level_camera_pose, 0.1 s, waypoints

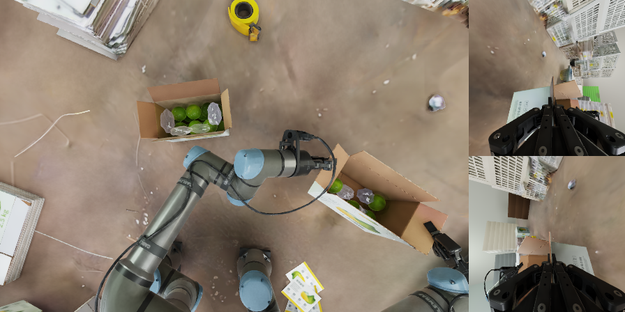R 538 771 -211, -31 50 81, 31 86 -42, 3. L 254 771 -18, 87 50 2, 50 -86 -14, 3. Camera 1108, -6 100 0, 100 6 0
R634693197469550581531586458003 L563693246587550502550414486003

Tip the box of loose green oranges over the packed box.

R626688202461552576527586456000 L552688245586552504552414497000
